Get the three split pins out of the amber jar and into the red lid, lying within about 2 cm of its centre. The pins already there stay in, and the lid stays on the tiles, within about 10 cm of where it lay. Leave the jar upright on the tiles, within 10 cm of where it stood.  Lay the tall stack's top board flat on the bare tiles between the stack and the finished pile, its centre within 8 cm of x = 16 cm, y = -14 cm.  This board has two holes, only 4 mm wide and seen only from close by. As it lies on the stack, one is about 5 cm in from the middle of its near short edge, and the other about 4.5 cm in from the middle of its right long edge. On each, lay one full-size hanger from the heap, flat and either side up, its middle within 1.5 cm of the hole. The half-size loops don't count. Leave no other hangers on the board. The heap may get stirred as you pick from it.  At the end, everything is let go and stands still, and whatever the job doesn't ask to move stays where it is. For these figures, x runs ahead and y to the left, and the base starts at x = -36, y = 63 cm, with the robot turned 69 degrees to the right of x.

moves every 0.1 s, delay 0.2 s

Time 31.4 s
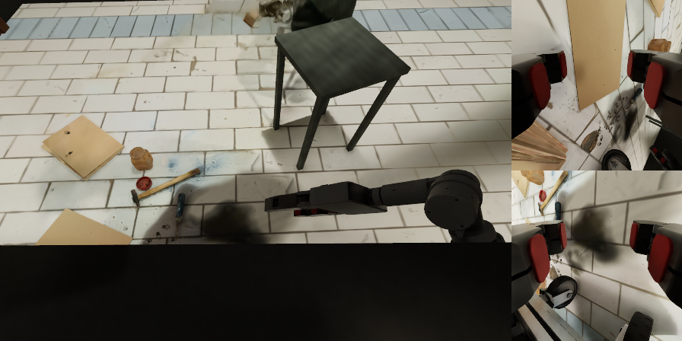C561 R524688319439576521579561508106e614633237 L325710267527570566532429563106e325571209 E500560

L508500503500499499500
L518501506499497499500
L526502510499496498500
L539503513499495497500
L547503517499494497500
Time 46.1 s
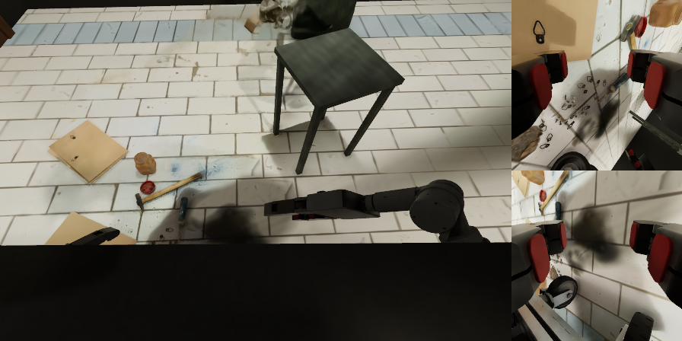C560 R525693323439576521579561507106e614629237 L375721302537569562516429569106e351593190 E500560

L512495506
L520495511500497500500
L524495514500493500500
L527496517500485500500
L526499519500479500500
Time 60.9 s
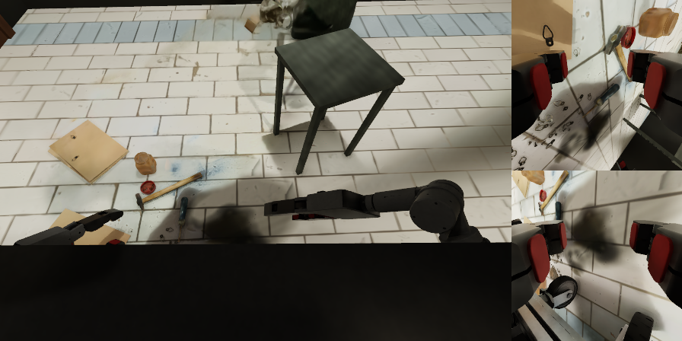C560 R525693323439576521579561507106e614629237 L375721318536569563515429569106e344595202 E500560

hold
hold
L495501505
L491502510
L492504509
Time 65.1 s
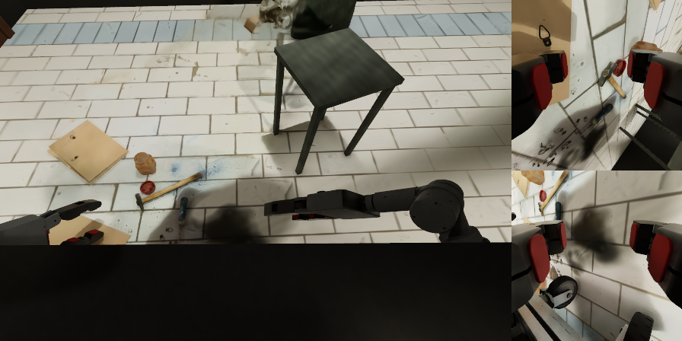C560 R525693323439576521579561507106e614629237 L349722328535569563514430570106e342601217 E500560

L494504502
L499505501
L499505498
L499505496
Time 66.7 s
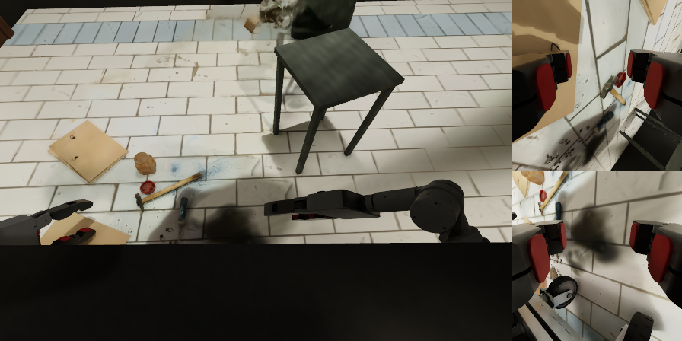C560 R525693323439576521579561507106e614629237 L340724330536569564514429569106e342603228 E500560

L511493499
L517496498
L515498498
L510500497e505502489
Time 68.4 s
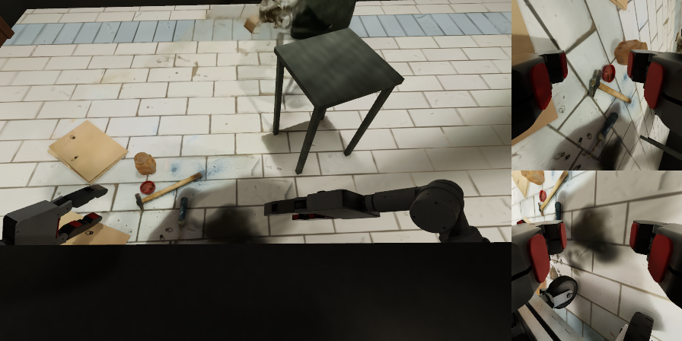C560 R525693323439576521579561507106e614628237 L355714342518568571551431552106e338594213 E500560

L517497530514511529500
R500503500 L516497529513511529500
R501504499 L519497529513511528500
R501502500 L519497528513510525500
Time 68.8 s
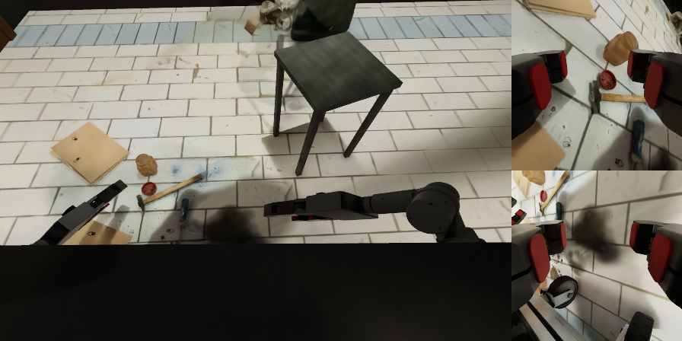C559 R519702323439576520579561508106e610635237 L358722352506558582584453527106e334605221 E500560

L519496527512510523500
L519494527510509520500
L519493527509508518500
L516494522507506514500
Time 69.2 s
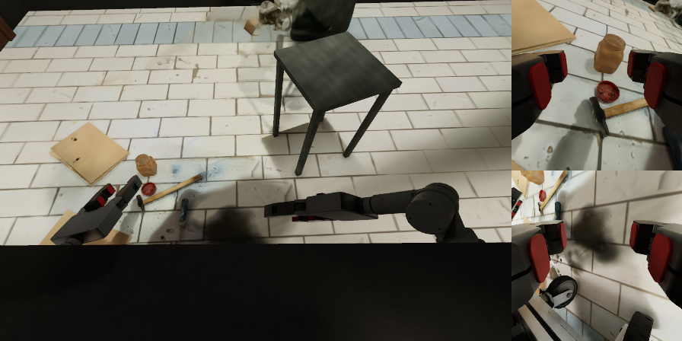C559 R520702323439576520579561508106e610635237 L366721362501545589598482509106e344618224 E500560

L512494518506505511500
L508496512504503507500
L506496509503502505500
L503498504
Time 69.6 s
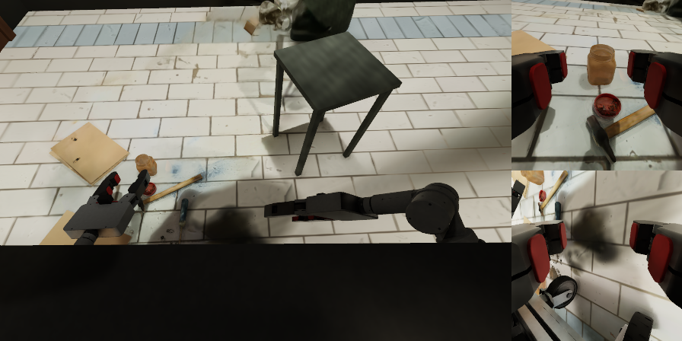C559 R520702323439576520579561508106e610635237 L370719370500537593600498501106e351623228 E500560

hold
hold
hold
R499507500e499507499 L500506500e499506500
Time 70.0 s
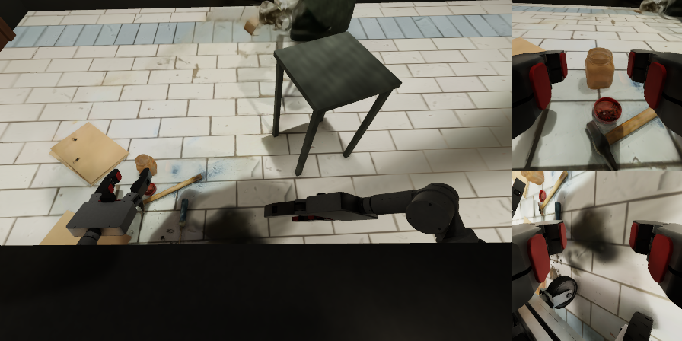C559 R520702323439576520579561508106e610636237 L371719371500536593600500500106e352626229 E500560

R499513500e499514499 L500513500e499513500
R500518500e500518499 L500518500e500518500
R501519500e501518499 L500518500e500518499
R500512500e500512499 L500512500e500512499
R500506500e500507499 L500507500e499506500
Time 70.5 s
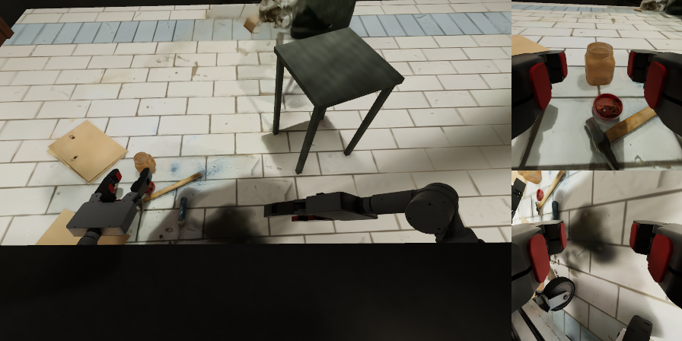C560 R525698323439576521579561507106e614630236 L377715373501536593600500498106e357619231 E500560

R500503500e500504499 L500503500e499503500
R500503500e501505499 L500503501e498504499
R500503500e501505500 L500503500e498504498
R500504500e500504499 L500504500e499504499
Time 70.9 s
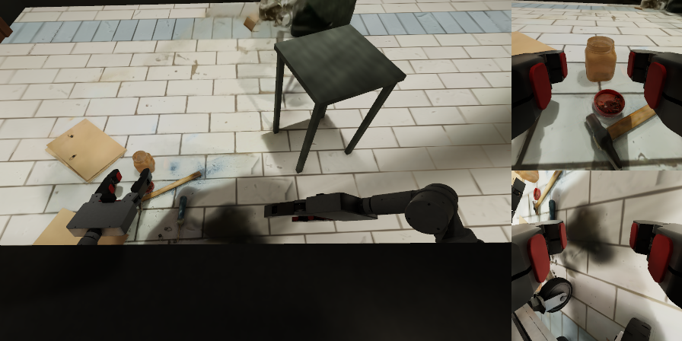C560 R525698318439576520579561508106e615630232 L376714366500536593600500500106e358620224 E500560

R500503500e500503499 L500503500e499503499
R500503500e500504499 L500503500e499503499
R500503500e500505500 L500503500e498504499
R500503500e501506500 L500503500e497504499
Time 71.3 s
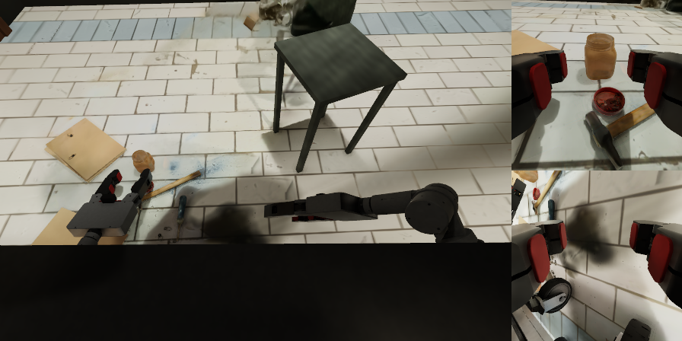C560 R525698318439576520579561508106e615630232 L377715366501536593600500499106e358620224 E500560

R500504500e501505499 L500504500e499504499
R500503500e500503499 L500503500e499503499
R500503500e500504499 L501503500e498503499
R500503500e501505500 L500503500e498504499
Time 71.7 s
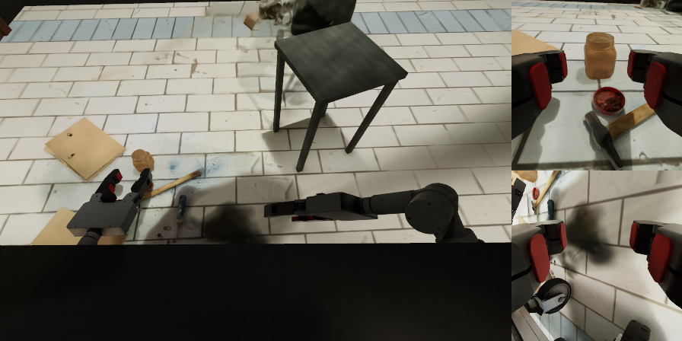C560 R525698318439576520579561508106e615630232 L376714366500536593600500499106e358620224 E500560

R500502500e501505500 Le497503498
R500502499e500503499 Le498502499
Re500501499 Le499500499
Re500501499 Le500500499
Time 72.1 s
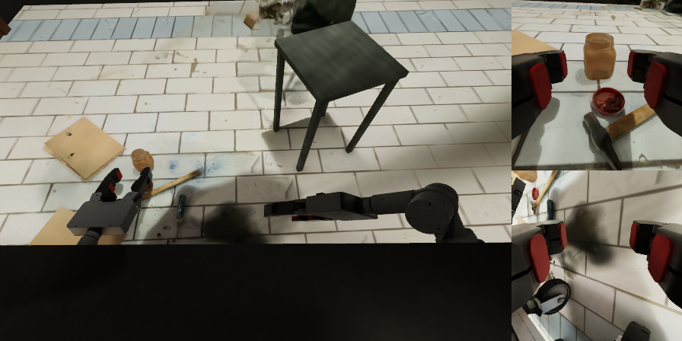C559 R522696324439576521579561508106e612628237 L374712373501535594600500499106e355618231 E500560

Re500501500 Le499500499
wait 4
L502504505
L503507511
L503509519
L505511524
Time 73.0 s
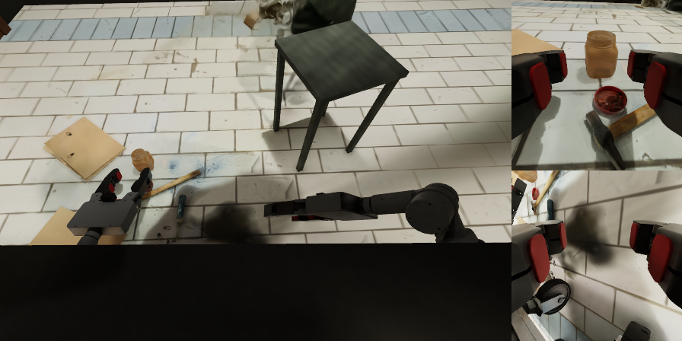C559 R522696324439576521579561508106e612628237 L373714374500536593600501500106e356619233 E500560

L504510526
L503509525
L502508524
L501507523
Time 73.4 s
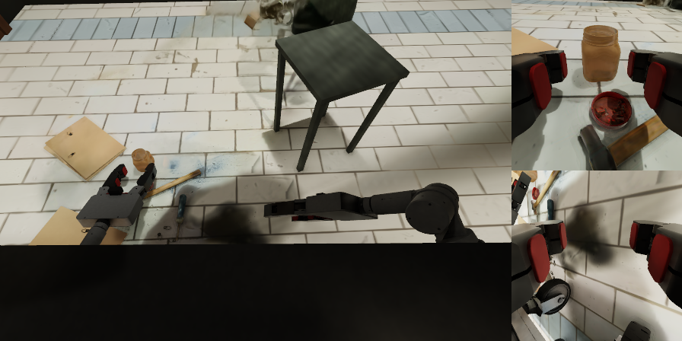C559 R522696324439576521579561508106e612628237 L374719384500536593600500500106e361622242 E500560

L501504518
L501502513
L501502507
L500501503
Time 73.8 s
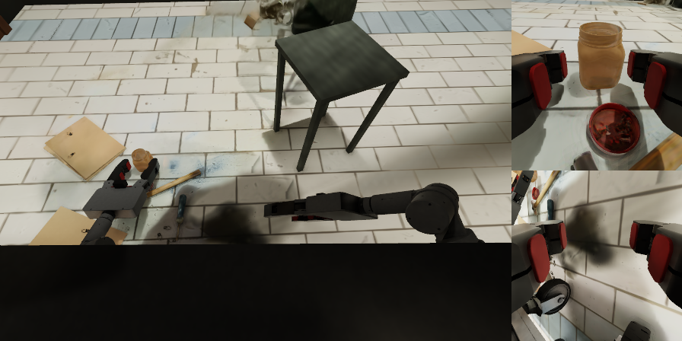C559 R522696324439576521579561508106e612628237 L375721391500536593600500499106e365623250 E500560

L500500500
hold
hold
hold
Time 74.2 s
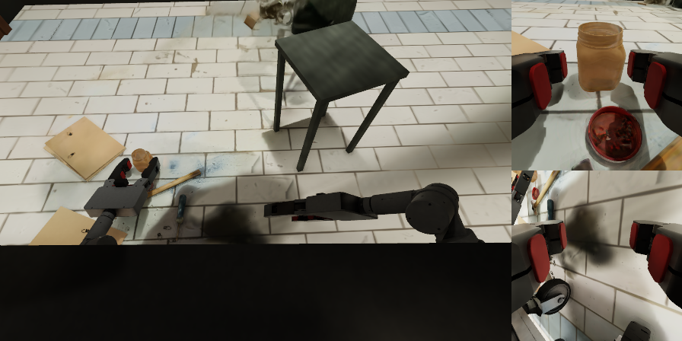C559 R522696324439576521579561508106e612628237 L375721391501536593600500499106e366623251 E500560

L500500500500500500460
L500500500500500500460
L500501500500500500460
L501501500500500500460
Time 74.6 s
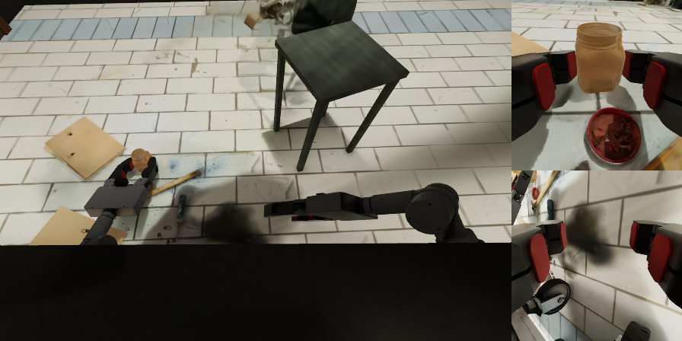C559 R522696324439576521579561508106e612628237 L376721392501536593600500499054e366623251 E500560

L500501500500500500460
L500501500500500500460
L500500501500500500463
L500500500500500500463
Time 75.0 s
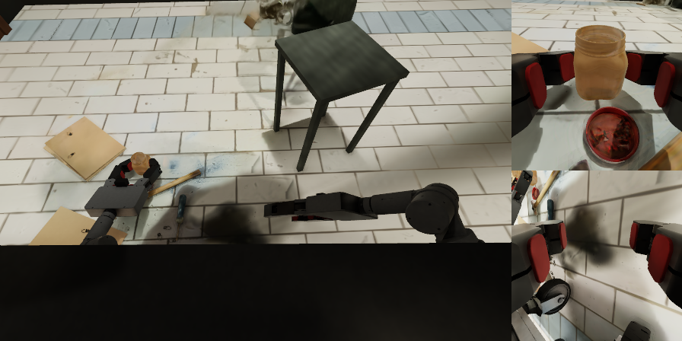C559 R522696324439576521579561508106e612628237 L376721391501536593600500499048e366623251 E500560

L500501500500500500464
hold
hold
hold
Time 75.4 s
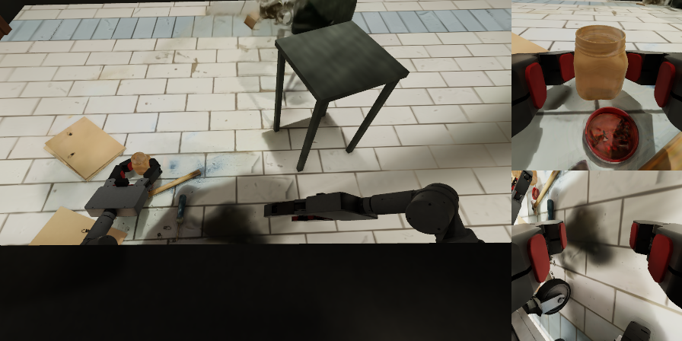C559 R522696324439576521579561508106e612628237 L376721391501536593600501499048e366623251 E500560

hold
L500493500
L500485500
L504481496499498496490
L508482492499497492490
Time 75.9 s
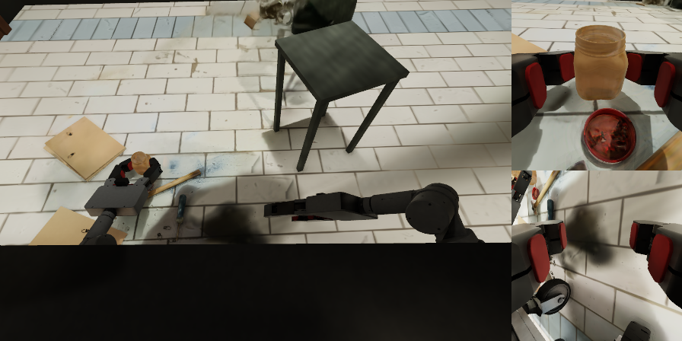C559 R522696324439576521579561508106e612628237 L376717392501535594600500499048e364622248 E500560

L516490487500493482490
L521498483500490474490
L527501480500488468490
L530502478500487466490
